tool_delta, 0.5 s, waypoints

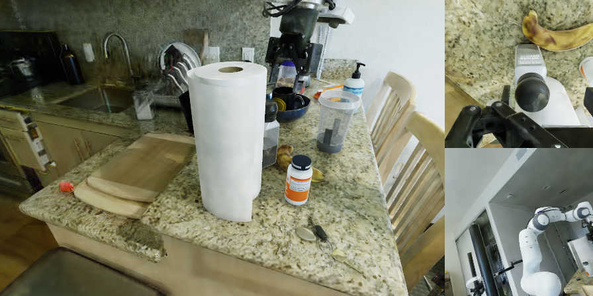R 141 186 580, -14 99 -8, 48 0 -88, 81. Camera 395, -2 52 85, 100 3 0

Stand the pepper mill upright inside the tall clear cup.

R467492508500507502499
